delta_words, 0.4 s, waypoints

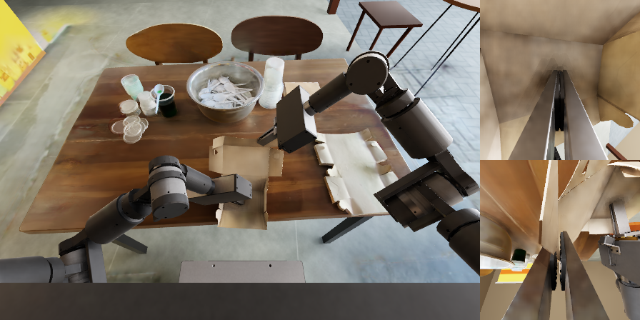R 65 475 384, -61 79 4, -7 -1 -100, 2. L -4 600 249, 48 87 14, 88 -47 -7, 0. Base. Head 0 56. Camera 618, -1 83 55, 100 1 0

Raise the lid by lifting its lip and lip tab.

R up 30 near 50 tipaway 0 close 2 L left 2 down 2 near 1 tipaway 0 B500500500 E500499
